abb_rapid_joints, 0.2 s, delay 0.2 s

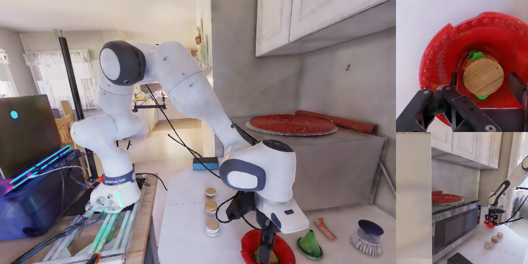R joints -41 35 11 -114 -12 148 15, 523 -302 38, 0 0 -100, 58 81 0, 65. Camera 320 -645 523, 5 96 -28, 100 -6 -5
MoveAbsJ [-40.9,34.6,10.7,-114.3,-11.8,148.0,15.5], vmax, fine, tool0;
g_MoveTo 65.3;

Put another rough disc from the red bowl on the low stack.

MoveAbsJ [-40.9,34.3,10.8,-114.8,-12.0,148.1,16.3], vmax, fine, tool0;
